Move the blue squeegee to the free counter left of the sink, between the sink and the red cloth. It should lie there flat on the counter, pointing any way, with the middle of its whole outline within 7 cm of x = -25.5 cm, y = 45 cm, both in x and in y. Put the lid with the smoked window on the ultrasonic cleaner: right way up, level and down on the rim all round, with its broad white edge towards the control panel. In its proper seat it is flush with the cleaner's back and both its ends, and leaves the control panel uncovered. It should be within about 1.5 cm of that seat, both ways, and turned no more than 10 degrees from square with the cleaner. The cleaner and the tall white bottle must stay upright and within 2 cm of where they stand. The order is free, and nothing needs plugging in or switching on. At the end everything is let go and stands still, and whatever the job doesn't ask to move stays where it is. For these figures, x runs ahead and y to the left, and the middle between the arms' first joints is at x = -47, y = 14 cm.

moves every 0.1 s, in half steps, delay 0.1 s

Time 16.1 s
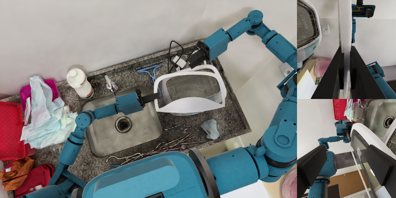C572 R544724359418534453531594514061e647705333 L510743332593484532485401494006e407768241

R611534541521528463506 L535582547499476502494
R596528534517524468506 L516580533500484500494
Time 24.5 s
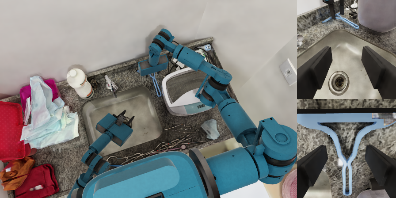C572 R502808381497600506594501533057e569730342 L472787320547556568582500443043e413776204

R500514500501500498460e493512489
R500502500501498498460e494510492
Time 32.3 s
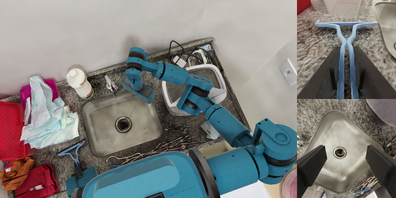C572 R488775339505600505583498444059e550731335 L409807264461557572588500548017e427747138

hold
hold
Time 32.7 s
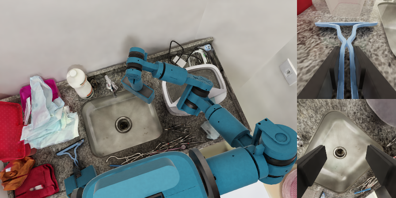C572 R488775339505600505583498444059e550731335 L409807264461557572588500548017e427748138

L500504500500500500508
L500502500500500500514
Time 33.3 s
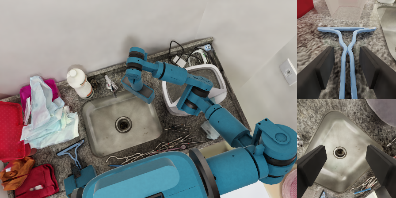C572 R488775339505600505583498445059e550731335 L409804264459554574588500548036e424748137

L503456491513500506500e471496486
L503464492509500505500e468500489
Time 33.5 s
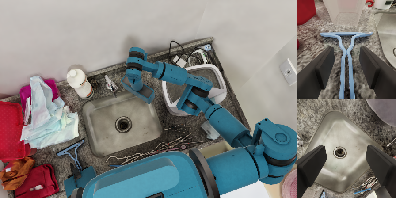C572 R488775339505600505583498445059e550731335 L409800263458549576588500548036e422747136

L504478495505500504500
L501490498
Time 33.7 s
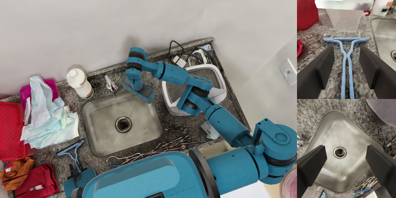C572 R488775339505600505583498445059e550731335 L409797263457547577588500548036e420747135

hold
hold
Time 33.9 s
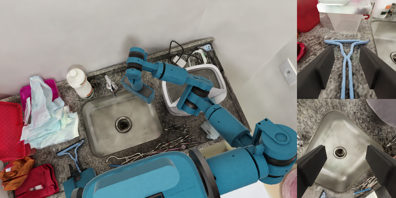C572 R488775339505600505583498445059e550731335 L409796263457546578588500548036e420747135

hold
hold
hold
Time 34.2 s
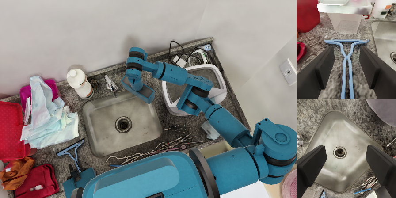C572 R488775339505600505583498445059e550731335 L409796263457546577588500548036e420747135

hold
hold
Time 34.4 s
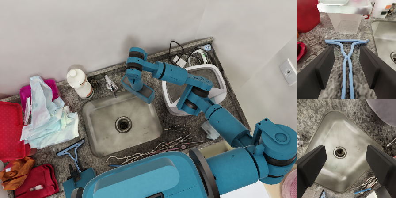C572 R488775339505600505583498445059e550731335 L409796263457546577588500548036e420747135

hold
hold
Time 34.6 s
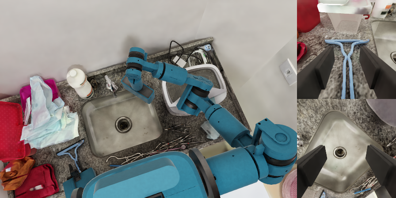C572 R488775339505600505583498445059e550731335 L409796263457546577588500548036e420747135

hold
hold
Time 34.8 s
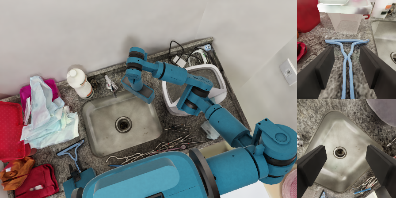C572 R488775339505600505583498445059e550731335 L409796263457546577588500548036e420747135

hold
hold
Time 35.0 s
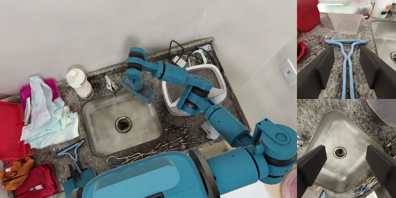C572 R488775339505600505583498445059e550731335 L409796263457546577588500548036e420747135

done
